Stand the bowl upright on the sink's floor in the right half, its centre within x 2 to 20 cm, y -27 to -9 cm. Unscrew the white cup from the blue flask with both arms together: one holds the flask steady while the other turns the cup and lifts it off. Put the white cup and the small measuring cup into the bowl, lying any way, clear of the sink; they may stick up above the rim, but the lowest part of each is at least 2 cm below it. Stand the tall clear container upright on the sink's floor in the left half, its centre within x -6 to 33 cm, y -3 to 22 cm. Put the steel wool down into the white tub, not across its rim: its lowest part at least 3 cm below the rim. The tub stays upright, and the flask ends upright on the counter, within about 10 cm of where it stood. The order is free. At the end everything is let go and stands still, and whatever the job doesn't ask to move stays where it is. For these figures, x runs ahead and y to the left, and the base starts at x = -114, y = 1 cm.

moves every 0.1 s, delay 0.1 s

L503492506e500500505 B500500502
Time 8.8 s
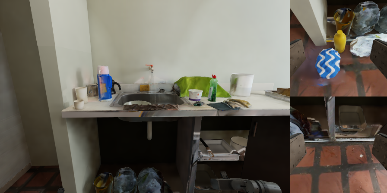C514 R608671418503567574600497498078e608633271 L391684402500568573600502499078e386634257 E500513

R497500501 L513469524503502500500e498499521
R498500501 L525438543506504499500e498497539
L536409556509505498500e498492556
L545385560511506497500e499486568
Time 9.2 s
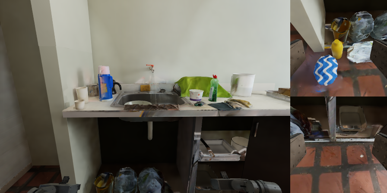C514 R608671418503567574600497498078e609633270 L398666414503565576600500496078e386633267 E500513

L551366554512507497500e502478576
L553353542513508498500e505470578
L552351527513508498500e507463575
L547358512512507499500e509458569
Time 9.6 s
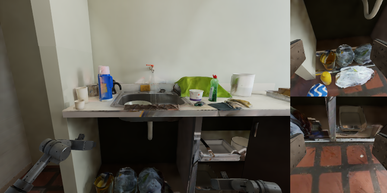C514 R608671417503567574600497498078e609633270 L422602434516548586599497483078e387622299 E500513

L541372498511507500500e510456559
L533392490510506500500e509460547
L523419488508504500500e507467534
L513453492505502500500e504479520
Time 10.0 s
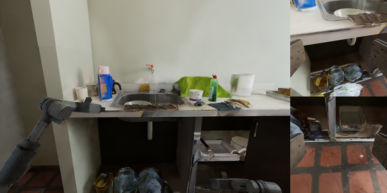C514 R608671417503567574600497498078e609633270 L435559431524536590597499475078e391608319 E500513

L505482498e502491508
L501496501
L501498501
L501499501
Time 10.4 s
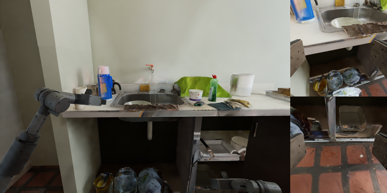C514 R608671418503567574600497498078e609633270 L437551429525534591596499473078e391604323 E500513

L501499502
hold
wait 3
R488494504501499501500e496500504
R458476515502495503500e487498515
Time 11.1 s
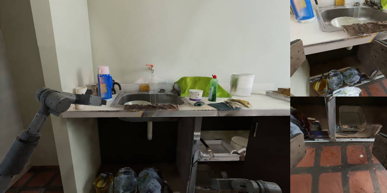C514 R608671418503567574600497498078e607633272 L438552429525534591596500473078e391604323 E500513

R420450527505490506500e476494529
R383423532507485508500e465489540
R359401525509482509500e456482546
R414437511506489505500e472488527
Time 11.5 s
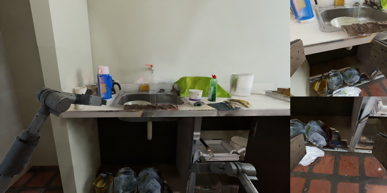C514 R569647429484560578599506515078e597629284 L438552429525534591596500473078e391604323 E500513

R409428501506487504500e469484527
R365391487509480505500e453472538
R407420488508486504500e468480524
R415424476507486502500e469478521
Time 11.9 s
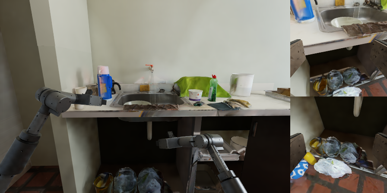C514 R516605427459547578590510542078e579619299 L437552429524534591597500474078e391604323 E500513

R387398454509480501500e456466526
R424426465508487502500e470477515
R439441461507489501500e475480509
R427430446508486499500e468473511
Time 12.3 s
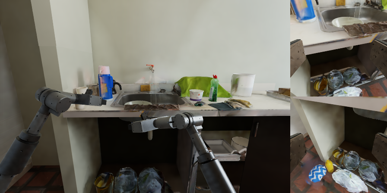C514 R487578414445541573582507557078e567610305 L438552430525534591596500474078e391604323 E500513

R434432444509486500500e470473509
R463462465505492500500e483485504
R487488487e494494502
R498497498
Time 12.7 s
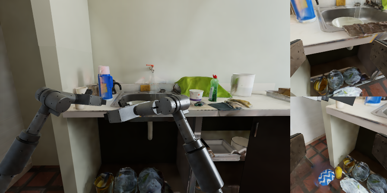C514 R465556396434534567571500570078e558602308 L437552430525534591597500474078e391604323 E500513

hold
hold
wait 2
R502496497499500498500 L499495497498500501500
R504491495497500497500 L498490494496500501500
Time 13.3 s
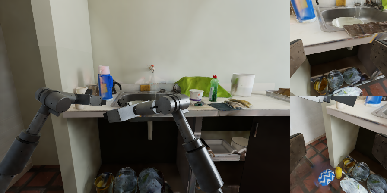C514 R465556396434535567571500570078e558601309 L437551429525535590597500474078e391603323 E500513

R505487495497500497500 L498486493496500501500
R505488494497500497500e504480506 L499487493497500501500
R506487494497500497500e507478506 L499487494497500501500
R506487495497500497500 L498487494496500501500
